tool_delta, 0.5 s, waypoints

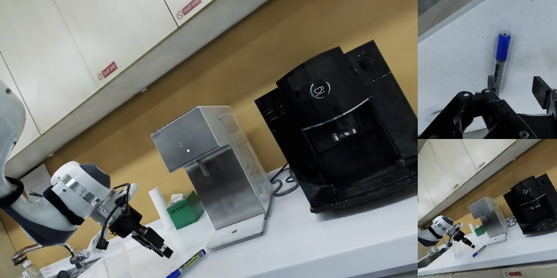R -239 202 665, 34 92 16, -57 7 82, 51. Camera 272, 2 -3 100, 89 46 0

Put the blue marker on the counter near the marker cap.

R491490542496505512499
